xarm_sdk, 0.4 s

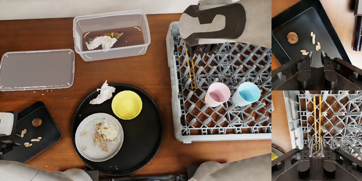R 448 -230 153, -9 0 -100, -2 -100 0, 26. L 176 452 72, -7 -9 -99, -100 -4 7, 21. Camera 24 28 889, 37 -2 -93, -5 -100 0
right.set_servo_cartesian([448.4, -230.2, 152.6, -179.9, 5.2, -1.2])
right.set_gripper_position(257)
left.set_servo_cartesian([176.3, 451.7, 72.3, 175.7, -4.8, -87.5])
left.set_gripper_position(214)

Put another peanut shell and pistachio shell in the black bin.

right.set_servo_cartesian([448.3, -230.1, 152.6, -179.9, 5.2, -1.3])
right.set_gripper_position(259)
left.set_servo_cartesian([173.4, 468.4, 111.8, 175.6, -4.9, -87.5])
left.set_gripper_position(216)
